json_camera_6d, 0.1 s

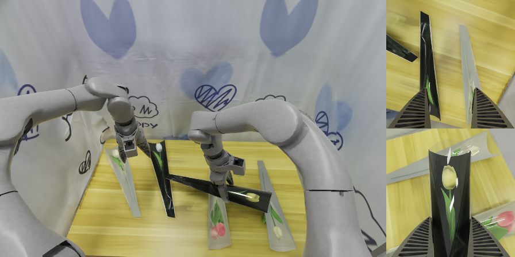R 147 261 946, 29 73 62, -32 68 -66, 76. L -237 122 962, -3 62 78, -96 19 -18, 94. Camera 937, -1 -72 -70
{"right": {"position": [0.147, 0.261, 0.946], "rotation": [0.902, 0.005, -0.432, -0.318, 0.685, -0.656], "gripper": 0.076}, "left": {"position": [-0.237, 0.122, 0.962], "rotation": [0.262, 0.759, -0.596, -0.965, 0.190, -0.182], "gripper": 0.094}}

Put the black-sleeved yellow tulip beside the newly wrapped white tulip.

{"right": {"position": [0.158, 0.266, 0.942], "rotation": [0.834, 0.114, -0.540, -0.479, 0.636, -0.605], "gripper": 0.074}, "left": {"position": [-0.237, 0.122, 0.962], "rotation": [0.262, 0.759, -0.596, -0.965, 0.190, -0.182], "gripper": 0.095}}
